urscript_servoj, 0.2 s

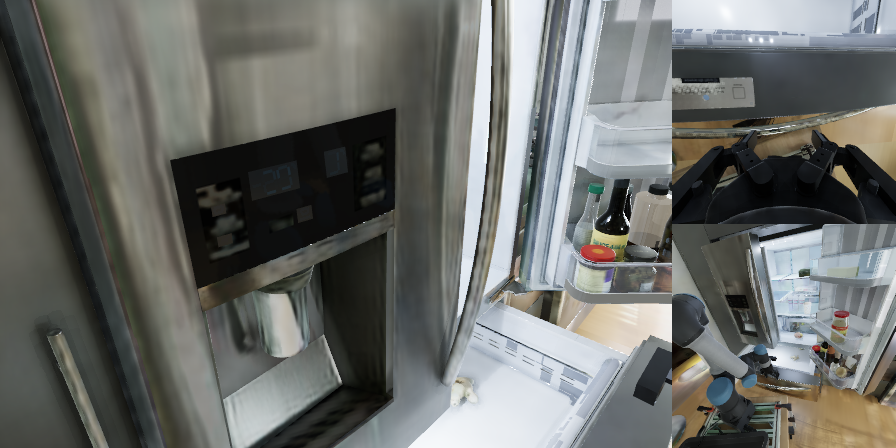R joints -228 -88 157 -163 -93 -48, 269 -120 -14, 0 -8 -100, -1 -100 8, 85. Camera 276 540 617, 66 -61 -43, -69 -72 -5
servoj([-3.9824, -1.5390, 2.7471, -2.8417, -1.6253, -0.8310])
rq_move(1)

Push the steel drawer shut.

servoj([-3.9847, -1.5435, 2.7594, -2.8484, -1.6293, -0.8454])
rq_move(0)
